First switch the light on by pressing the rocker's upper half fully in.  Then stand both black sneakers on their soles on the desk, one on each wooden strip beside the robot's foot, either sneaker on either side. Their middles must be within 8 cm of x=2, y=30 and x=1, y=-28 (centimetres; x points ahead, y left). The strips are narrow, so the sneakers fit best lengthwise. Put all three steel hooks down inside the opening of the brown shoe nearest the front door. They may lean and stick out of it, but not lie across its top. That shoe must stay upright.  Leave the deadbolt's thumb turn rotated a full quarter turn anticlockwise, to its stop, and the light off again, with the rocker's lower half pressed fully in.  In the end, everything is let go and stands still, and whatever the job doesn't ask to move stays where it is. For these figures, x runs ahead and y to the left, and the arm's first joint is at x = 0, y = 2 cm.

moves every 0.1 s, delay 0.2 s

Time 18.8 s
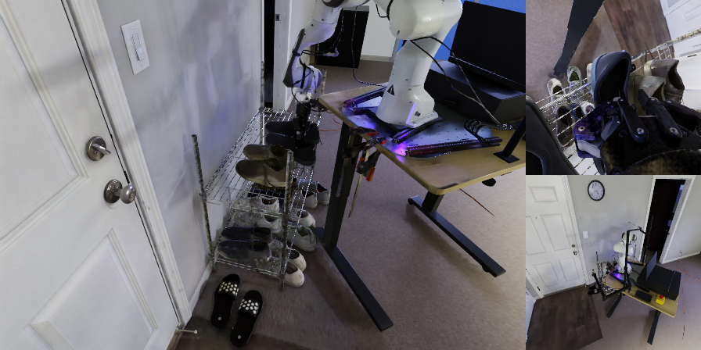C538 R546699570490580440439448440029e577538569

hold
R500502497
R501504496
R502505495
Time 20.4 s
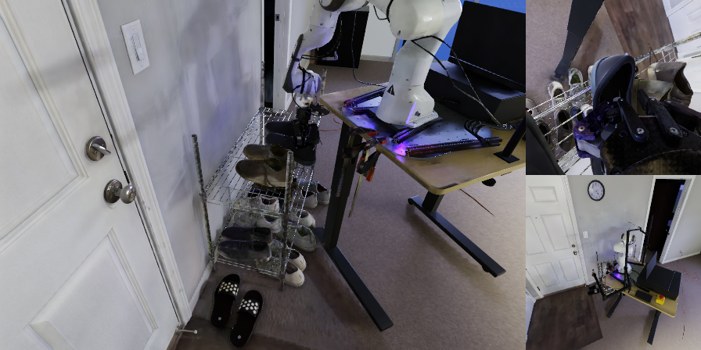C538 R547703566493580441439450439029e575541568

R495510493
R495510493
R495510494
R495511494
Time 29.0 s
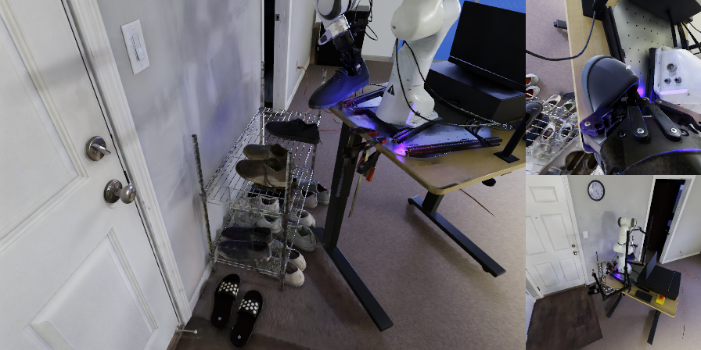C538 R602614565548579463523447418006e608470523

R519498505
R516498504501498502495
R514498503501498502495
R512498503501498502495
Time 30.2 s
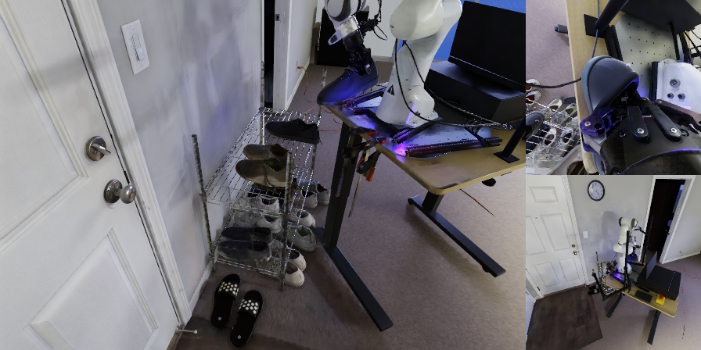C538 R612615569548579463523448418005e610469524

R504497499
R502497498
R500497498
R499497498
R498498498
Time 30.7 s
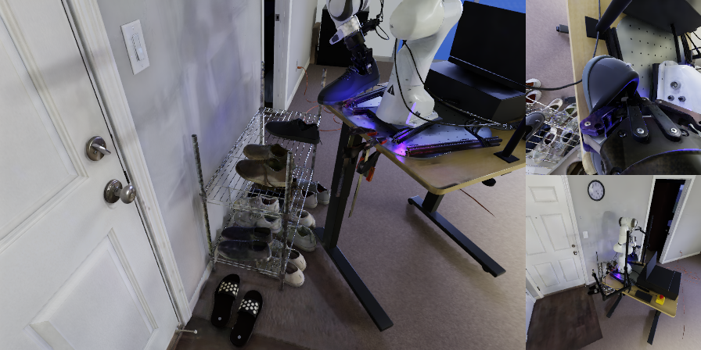C538 R614615569548580464524449418005e611469524

hold
hold
hold
hold
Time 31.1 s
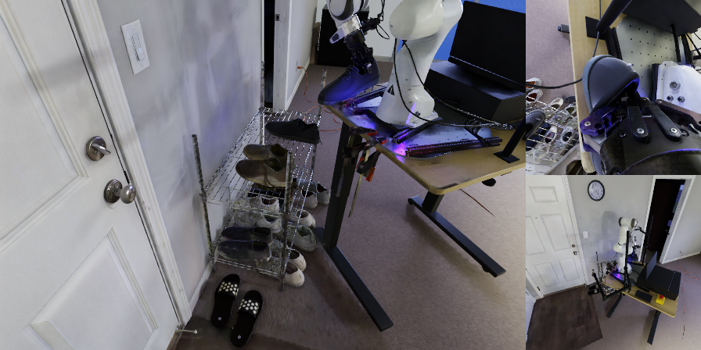C538 R613614569548581465525449418005e612469522

R500503498
R501506497
R501508496
R501511496
R501514496
R501516495
R501518495
R501519496
R500500500500500500495
R500500500
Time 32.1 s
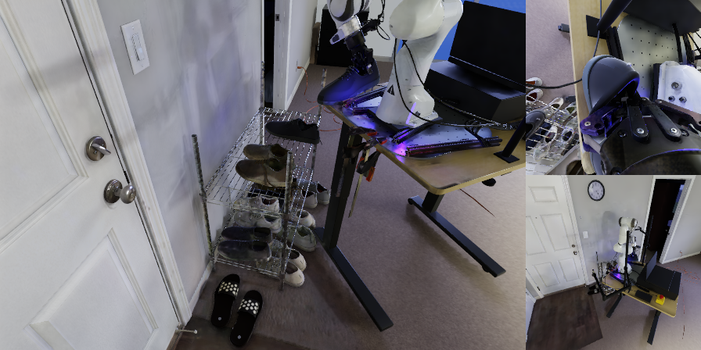C538 R614616569547581465526450418006e612469523

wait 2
R500502500
R500505500
R500507500
R500510499
R500513499
R500515499
R500518499
R499520498
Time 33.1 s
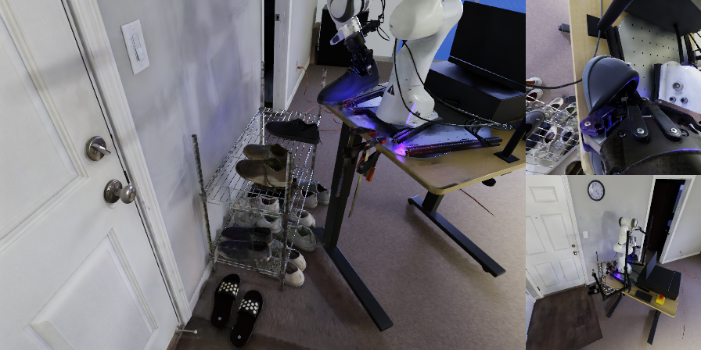C538 R614616569547581465526450418005e611469524

R499520498
R499521498
R498521498
R497521498
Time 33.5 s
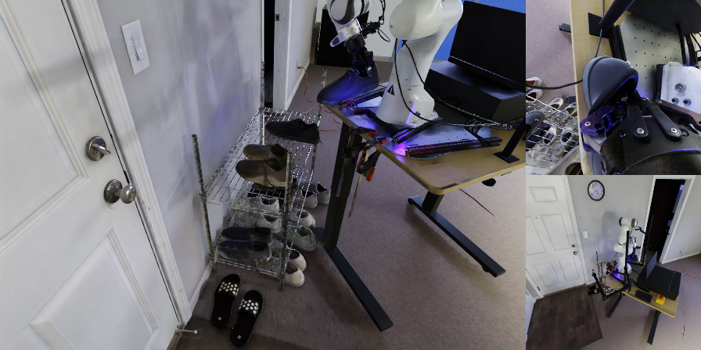C538 R614618569548581466527449418005e611470525

R500500500500500500495
R500500500
hold
hold
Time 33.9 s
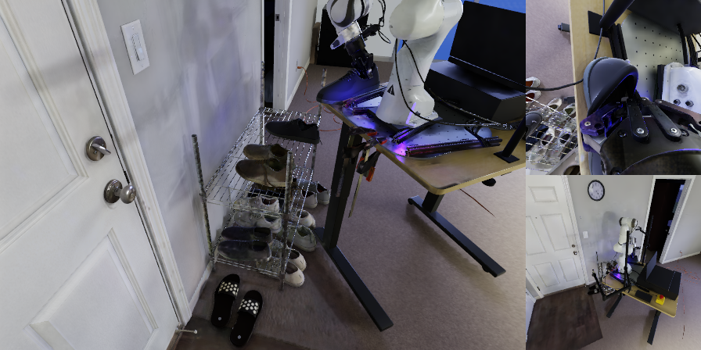C538 R615620569548580465527449419005e610470527

R499502500
R499505500
R499506500
R499509500
R498512500
R498513500
R498516500
R498518500500501499495
R497519499
R496520500
R500500500500500500495
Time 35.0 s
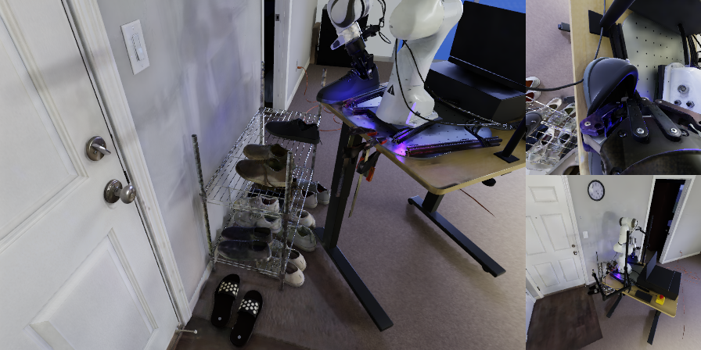C538 R615621568548580465527448419005e610470527

R500500500
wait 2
R501502500
R501505501
R502508501
R503510501
R504513501
R504515501
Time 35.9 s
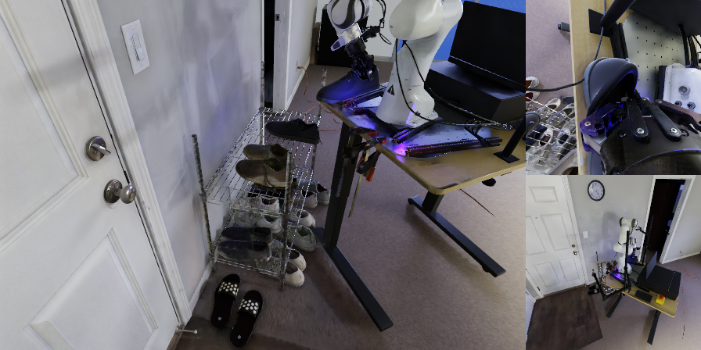C538 R616622568548580465528448419005e609471528

R504514501
R503513502
R502512502
R501511502
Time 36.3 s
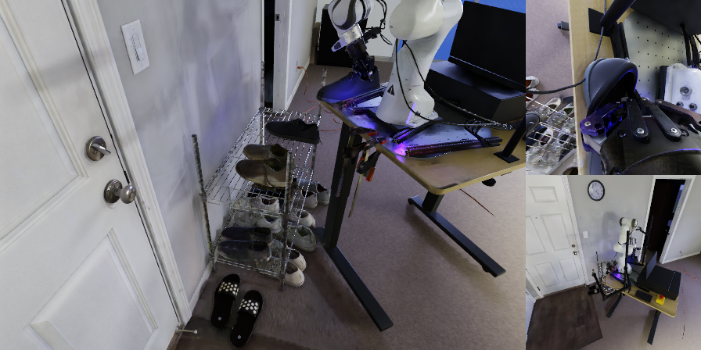C538 R616623568548580465528448419005e609471528

R501510502
R501510502
R500509502
R500508502
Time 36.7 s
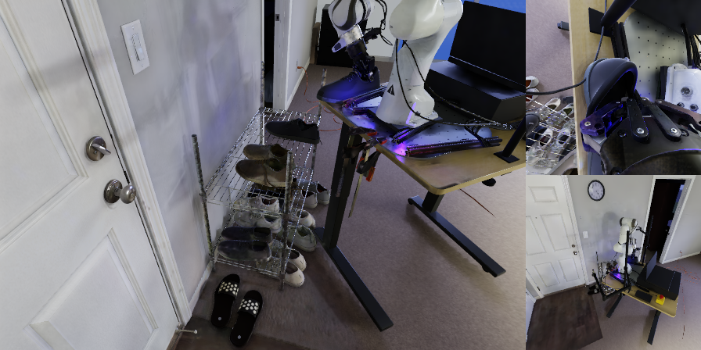C538 R617623568548580465528448419005e609471529

R500500500500500500495
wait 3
R500500500500500500518
R500500500500500500518
R500500500500500500517
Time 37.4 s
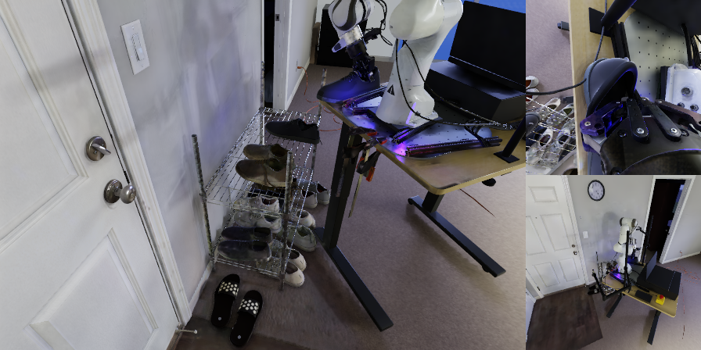C538 R617623568548580465528448419006e609471529

R499500501500500500507
hold
R499500502
hold
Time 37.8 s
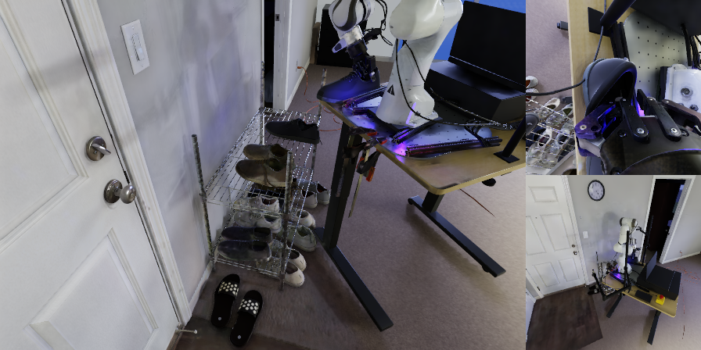C538 R617623568548580465528448419023e609471529

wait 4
R495493504
R491486507
R485475511
R480465512
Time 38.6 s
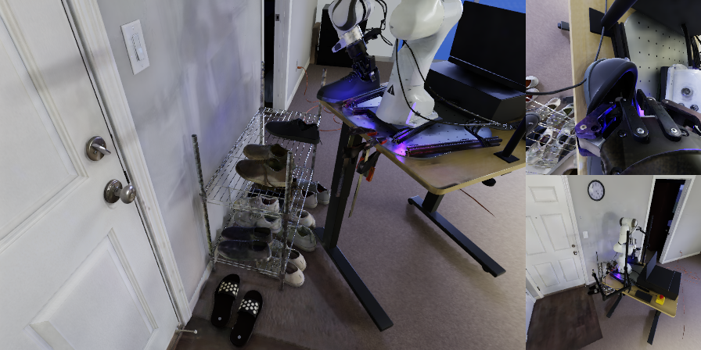C538 R617623569548581465528448419023e609471529

R474464518503504505500
R469466522507507510500
R474473519507508510500
R475476520509509512500
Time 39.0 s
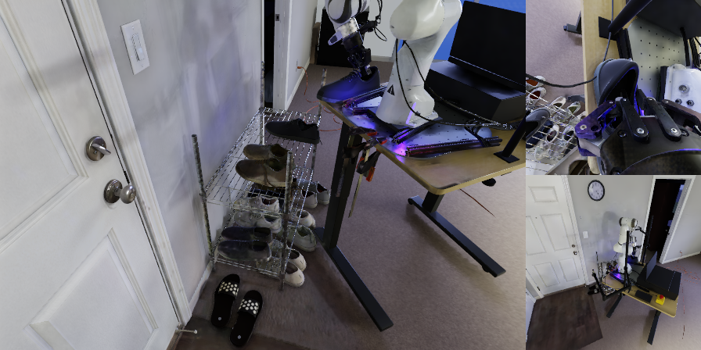C538 R611617575546583468529452417023e610470526

R474480524510510513500
R476484523509509512500
R476492528509509511500
R475500532510509511500
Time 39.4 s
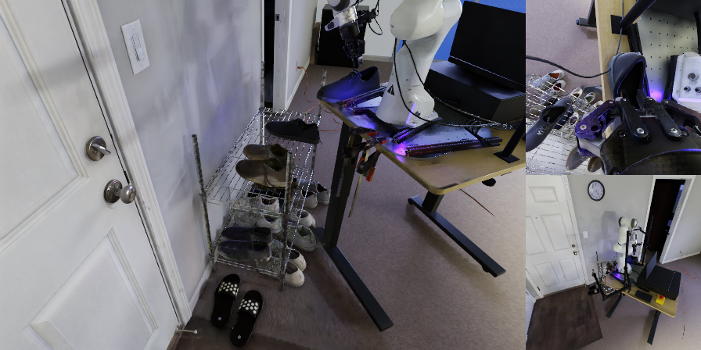C538 R604610583535590474527463411023e613468521

R474506536510509510500
R481506526507507507500
R483515527505507505500
R484523529505508504500
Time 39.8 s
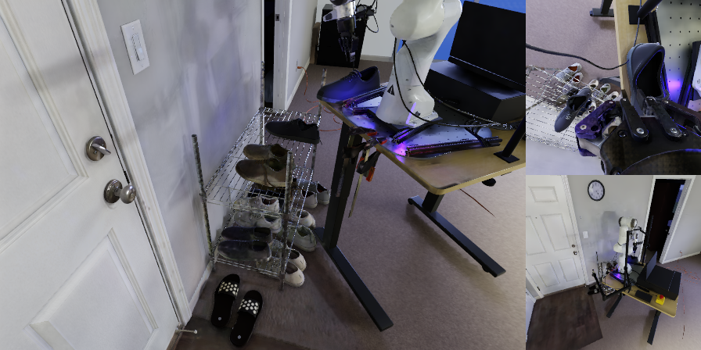C538 R597609593523596482525476406023e614468521

R482530534506509504500
R486527527504508502500
R488532525503508501500
R489537524503509501500
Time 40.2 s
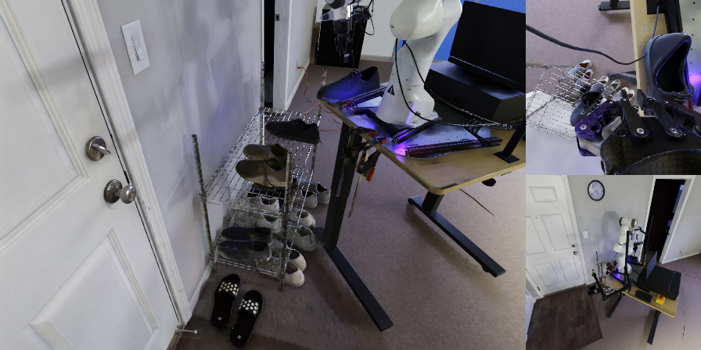C538 R592613601518598488522484404023e610470526

R488542526503510502500
R491535520502509501500
R492539519502509501500
R492542518502509501500
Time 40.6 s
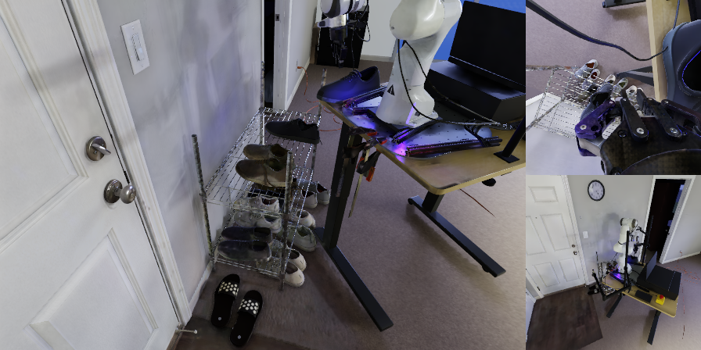C538 R590622608516598491517489402023e605475535

R492547519502510501500
R493539514501509501500
R490542512500510501500
R486544510500511501500
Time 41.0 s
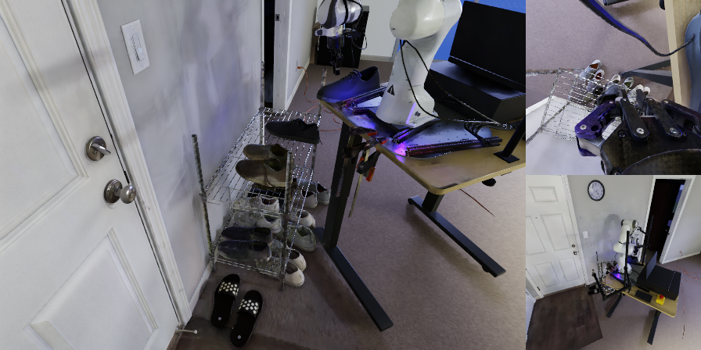C538 R589633613516599494511492401023e599481543

R483549510500512501500
R485541508500510501500
R483543504499511501500
R481545501499513501500
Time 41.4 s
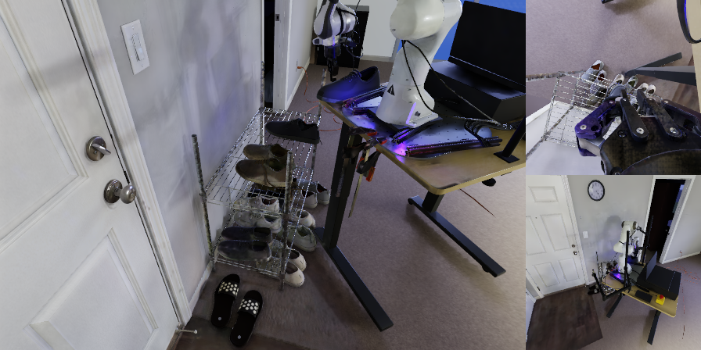C538 R587644616516598494504493400023e594488551

R478549499499515500500
R481540499499512501500
R479542495498512500500
R476543492497514500500
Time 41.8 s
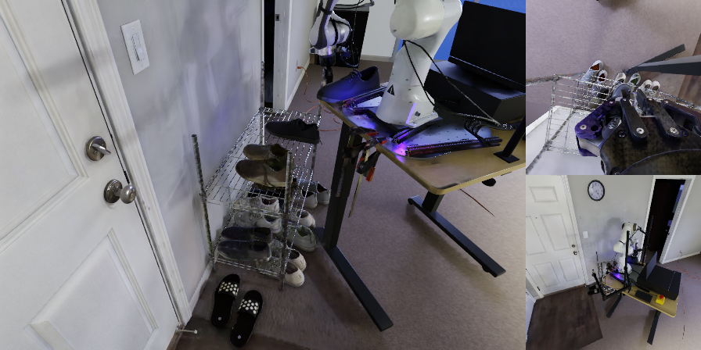C538 R582656617516598492494493400023e589497557

R472546489497515500500
R476538490497513500500
R475539488496513499500
R474540487496514499500
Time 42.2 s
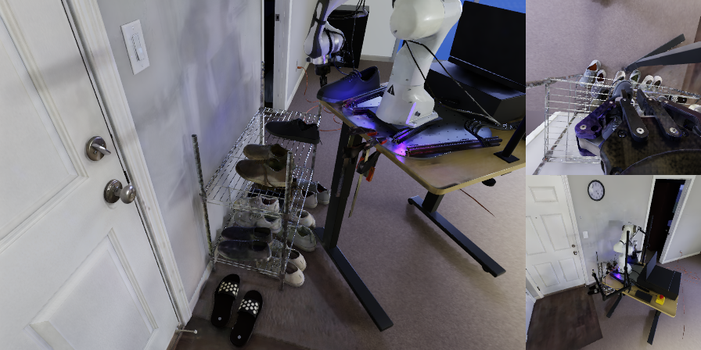C538 R578665615516598489485492401023e586505561

R471543484495515499500
R476536485495513499500
R475538486494513499500
R473539488494514499500
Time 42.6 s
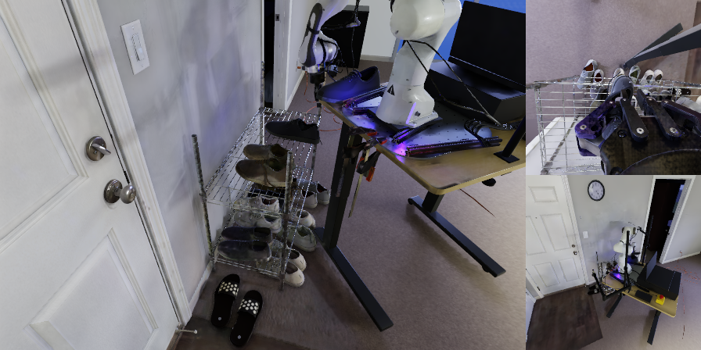C538 R571677612516598486475490404023e581514564

R471541489493515499500
R474536490494513500500
R475533493494511500514
R478529495494510501514
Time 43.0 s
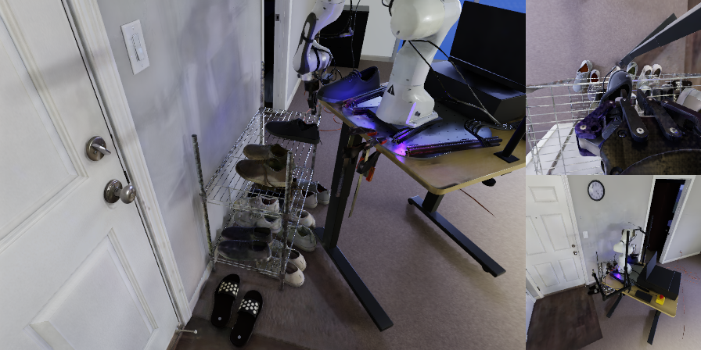C538 R566685611516597482466488407023e579522566

R478525497493509501512
R480521497494509502500
R482519496494508502500
R485516495494508502500
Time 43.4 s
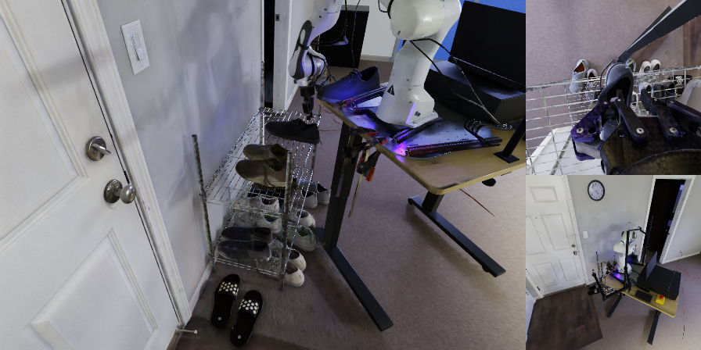C538 R561692611515597479461486409037e577530568

R486514494494507502500
R487513494494507502500
R487512493494507502500
R487512493494507502500
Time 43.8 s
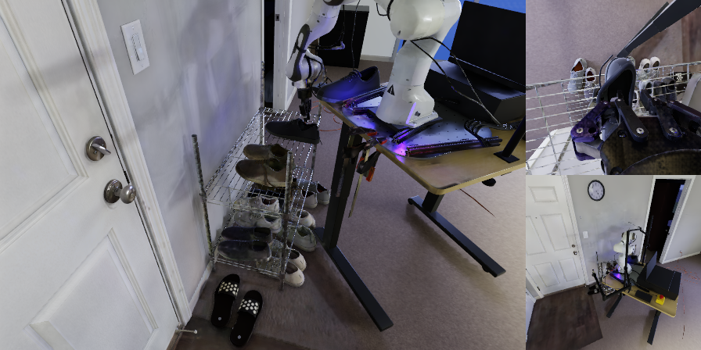C538 R559695613514596477459485410037e577535569

R489510492494507502500
R491508491495506502500
R492506490495506502500
R493504490495506502500
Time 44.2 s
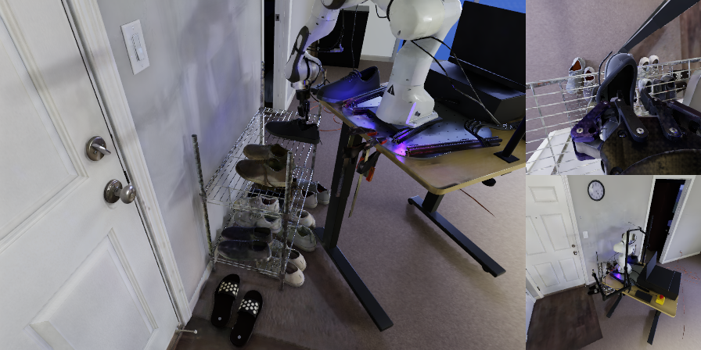C538 R557698614513596476458483411037e577538569

R493503489495506502500
R494503489495506501500
R495503492496504501500
R497502495498503501500
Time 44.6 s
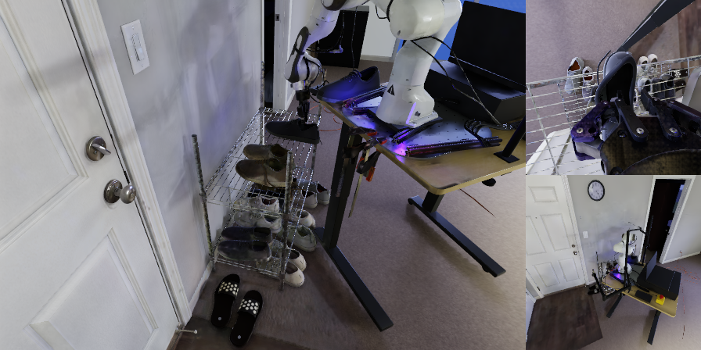C538 R556698613512596474456482412037e578539570

R499501497
R500500498
hold
hold
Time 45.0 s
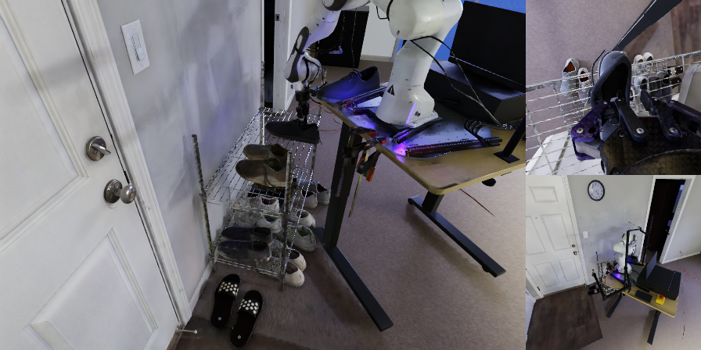C538 R555699611510595471454479414037e579540570

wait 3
R501503499
R501507498
R501510497
R501514497
R501515498
R500516500
R499517501
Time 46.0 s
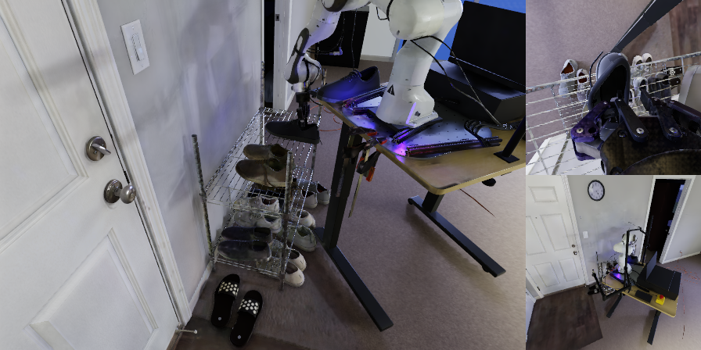C538 R556701609510595470453478414037e579541571

R499517502
R499518502
R499518502
R499518502
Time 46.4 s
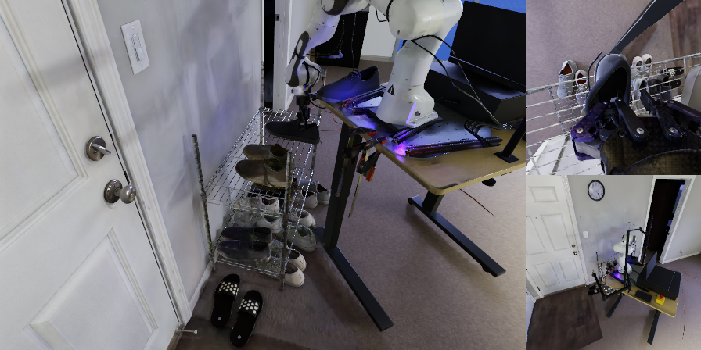C538 R556704608510595470453478414037e579544571

R499517502
R499517502
R499517502
R500517502
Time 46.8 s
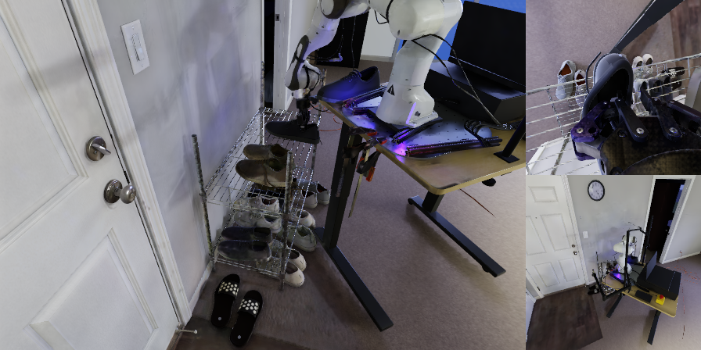C538 R557708607510595470453478414037e579547571

R500517502
R500517502
R500516502
R499514503
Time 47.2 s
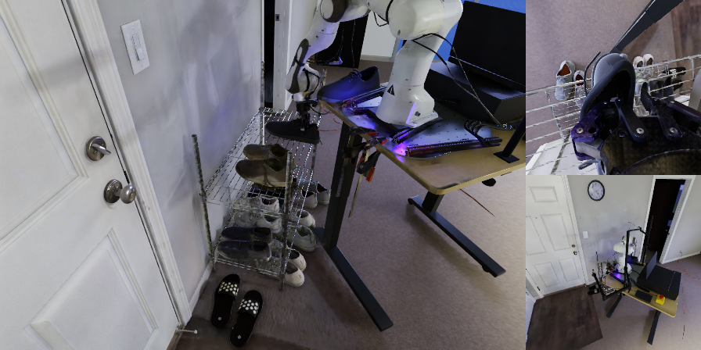C538 R557712606510595470453478414037e579550571

R499513503
R499513503
R500514503
R500514503
